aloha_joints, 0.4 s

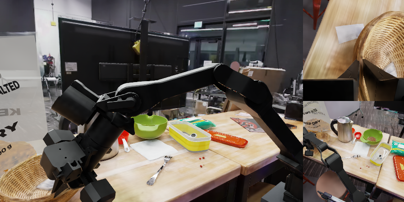R joints 65 138 120 -36 3 -49, 265 547 82, 30 50 -81, 84 26 47, 3. Camera -111 597 339, 79 -58 -18, -58 -81 5
[1.137, 2.407, 2.094, -0.636, 0.060, -0.856, 0.03]

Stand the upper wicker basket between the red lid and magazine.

[1.120, 2.223, 2.130, -0.851, 0.071, -0.838, 0.00]
